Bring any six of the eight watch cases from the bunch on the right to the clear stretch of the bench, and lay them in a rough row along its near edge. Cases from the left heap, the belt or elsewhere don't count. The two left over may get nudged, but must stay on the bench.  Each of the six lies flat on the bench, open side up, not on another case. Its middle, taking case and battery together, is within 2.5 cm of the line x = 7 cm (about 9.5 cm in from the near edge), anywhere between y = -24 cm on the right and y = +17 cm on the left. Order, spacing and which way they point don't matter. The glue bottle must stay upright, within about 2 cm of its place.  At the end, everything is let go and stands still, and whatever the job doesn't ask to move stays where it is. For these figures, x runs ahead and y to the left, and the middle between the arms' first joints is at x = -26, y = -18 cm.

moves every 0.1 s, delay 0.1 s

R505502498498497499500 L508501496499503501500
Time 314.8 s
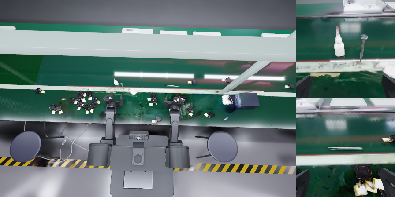C571 R557788356504536593600498497099e566798239 L440788360502536593600501497099e426799243

R508504495496494499500 L517502492497506502500
R527507491491489495492 L538505482494513504494
R538511486486484493492 L555506472492519506494
R549513485486483490493 L561507468491521507494
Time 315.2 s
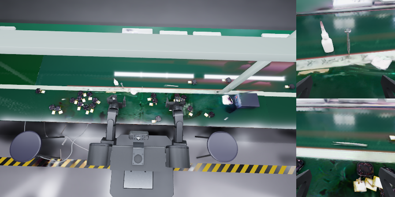C571 R562789354487546588599497516091e579793239 L454791354516544588598504480094e426799243

R548517484485483492500 L559505469492521507500
R545521483483483492494 L559504470492521506500
R547522483483484491500 L559505469491521506500
R546520483483484492494 L560504470492521506494
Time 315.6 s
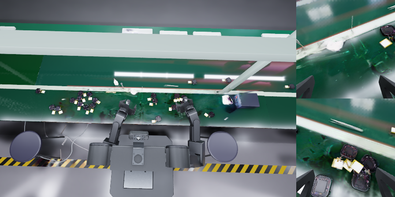C571 R576794347469563571590494544084e604778239 L477796341534560572587509451091e426799244

R546519484483484493500 L563502472493522505494
R542519488486485493495 L565498475493521504495
R538519491487487494500 L566500475492521503500
R525519493490492497500 L566505473490521504500
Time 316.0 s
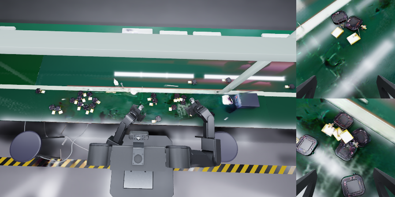C571 R591800341461578549576498565078e619764242 L501798328547571552567508427084e432799250

R519518496493496497500 L565507473490521505500
R507515497496497499500 L561507477492519503494e523498535
R504513499 L553509480492517503494e517496536
R502507500 L534513487495513505500
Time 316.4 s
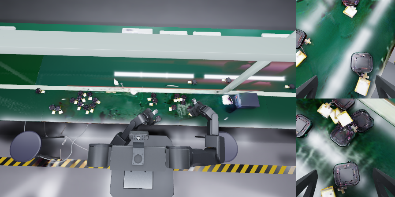C571 R596805340460581543574500568078e621760245 L523802317553580527544501410078e441800259

R499504499 L524512493497507503500
R499502499 L513511495498503501500
R499502499 L507510499e491496514
R499502499 L502505501e489496514
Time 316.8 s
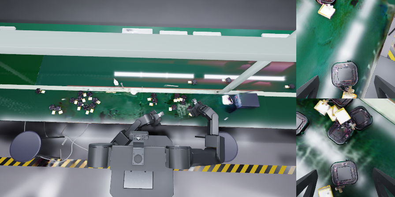C571 R596805340461581543574500567078e621760245 L530806315554581522541498409078e443799265

R499502499 L497504501501503503500
L495504502
L496503502
L496502503
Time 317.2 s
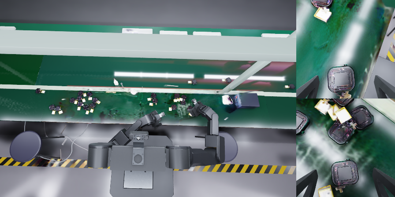C571 R596806340460581542573500568078e621760245 L530806314554582522538499408078e441798267

L496502503
L497502502
L498502501
hold
hold
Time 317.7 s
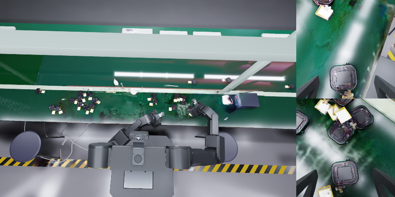C571 R596806340460582542573500568078e621760246 L529807315553582522538499408078e440798268

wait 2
R497506499500492500500 L501506501500504499500
R495512498501485500500 L501512502500508499500
R500513501500492500500 L497516504501505502500
R504512501 L498514502e490496509
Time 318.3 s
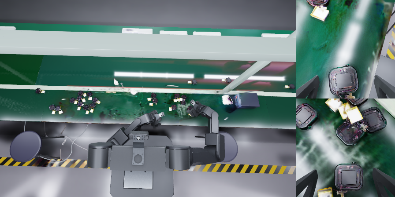C571 R595809340456581538563499577078e621760248 L529810316555581518532499405078e438797270

R500511500 L501510497e493497507
R497509500 L500509499
R497507500 L500508499
R498506500 L501507498
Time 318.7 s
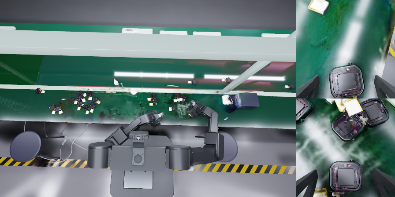C571 R595813339456582537564499577078e621761249 L529813316555582518532500405078e436796272

R497505500 L501506498
R497504501 L500506498
R497503501500500501460 L500507498499500501460e496498504
R497504500499500501460 L499507497499500501460e496498504
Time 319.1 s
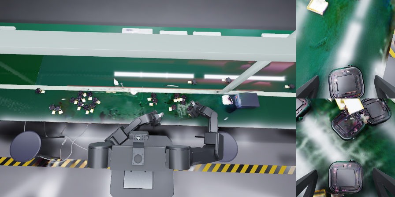C571 R595813340456581537563499578064e620761249 L530814317556581519533500406064e435796273

R498503499499501501471 L499507495499501502471
R499503500500501501490 L500506495499501501489
R499494499500501501490 L500497495499501501489
R499485499499501501490 L499488495499500501489
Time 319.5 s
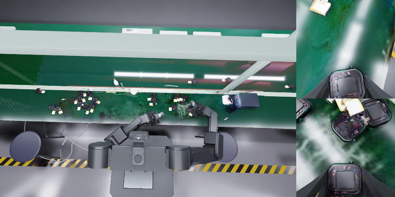C571 R595813340456582537564499577045e620761249 L529814317555581519532500405047e435795274

R499476499 L501478496
R501471498 L505468497e503496512
R502475498501498498490 L507469499502501497490e502495515
R500483498501498498490 L507475500503503498490
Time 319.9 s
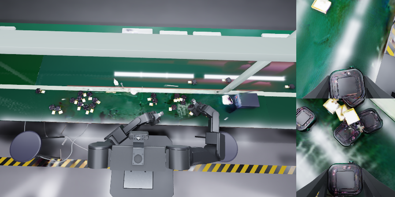C571 R595805340455581537565501576045e622758249 L529807316553583518533499405047e435795276

R497492498 L504488497
R498494498 L504492497
R499496497 L505492497
R500496497 L505493497
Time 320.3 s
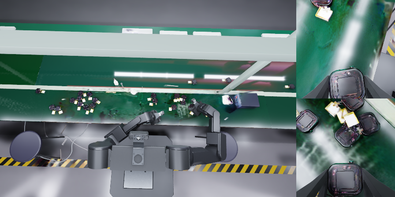C571 R594804340455581537564500577045e623757249 L528805316553583517532499405047e435794279

R500496498 L505493497
R500496498 L505493497
R499497498 L504494498
R499499498 L502497498
R500501498 L502498499
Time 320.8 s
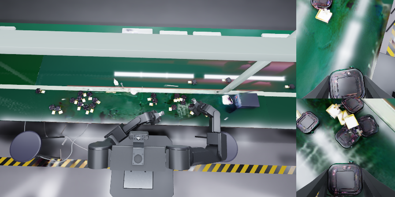C571 R594802340455581537564499577045e623756249 L529804316554582518532500405047e435794279

R501501498 L502499499
hold
hold
hold
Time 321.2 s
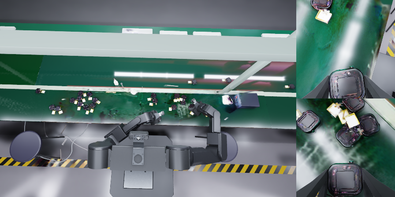C571 R594803340455581537564500577045e623756248 L529804316554582518531500405047e434794278

hold
R491500499 L493499500500499499490
R482500499500499500490 L485500501
R455500497501496501490 L461501505500497500490
R433501496501496502490 L437506509500495502490
R415502493501493503490 L425509510500494503490e429484491
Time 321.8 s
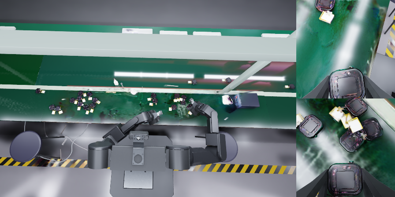C571 R584802340458583537564499577045e621760249 L519802317556581519533499406047e426792277

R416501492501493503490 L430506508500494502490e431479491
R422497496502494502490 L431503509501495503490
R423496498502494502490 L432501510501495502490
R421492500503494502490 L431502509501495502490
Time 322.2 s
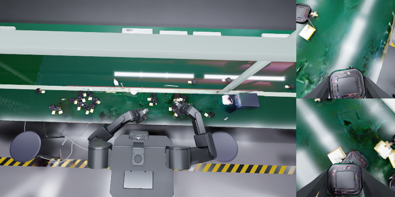C571 R554805336454583532559502581036e610772252 L495802321555580522539499408047e402784273

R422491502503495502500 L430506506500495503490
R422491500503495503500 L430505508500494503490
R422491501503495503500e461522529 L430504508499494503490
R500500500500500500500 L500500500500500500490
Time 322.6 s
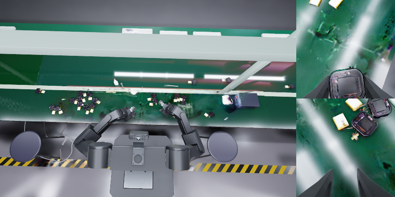C571 R526805335452582530556503583034e599782258 L471802324555580525543499410047e386776267

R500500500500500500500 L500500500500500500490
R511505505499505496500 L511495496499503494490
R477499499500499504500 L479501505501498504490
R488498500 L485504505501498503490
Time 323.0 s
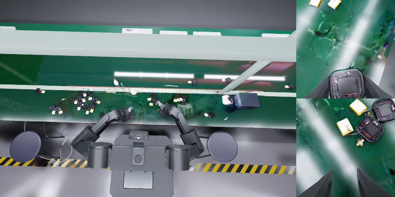C571 R527806335453583530557502582034e598782260 L473801323557579524542498409047e384774266

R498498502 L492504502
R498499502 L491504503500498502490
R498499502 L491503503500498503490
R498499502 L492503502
